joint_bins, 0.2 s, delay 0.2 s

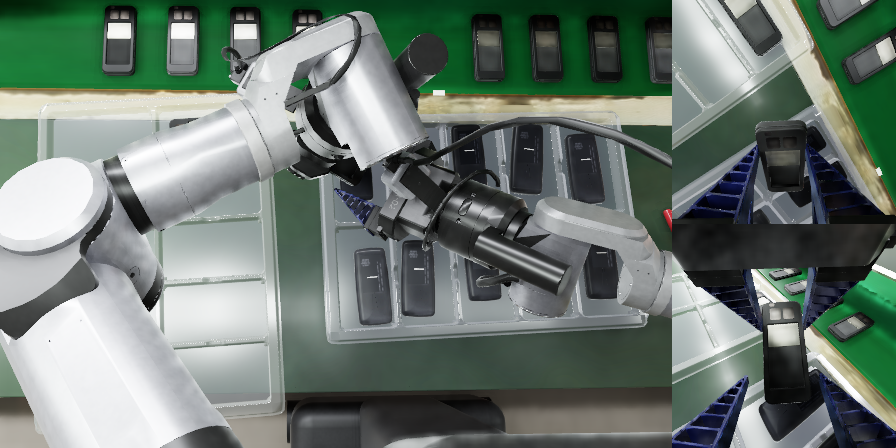R joints -37 -28 69 -93 2 21 -54, 367 125 84, 48 76 -44, 86 -50 8, 73. L joints -58 47 -58 -100 53 89 -34, 396 177 107, 18 16 -97, 87 -49 8, 47. Camera 144 196 862, 18 -6 -98, -1 -100 6

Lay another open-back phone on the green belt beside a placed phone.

129 128 127 129 129 126 128 92 128 128 128 128 128 128 128 88
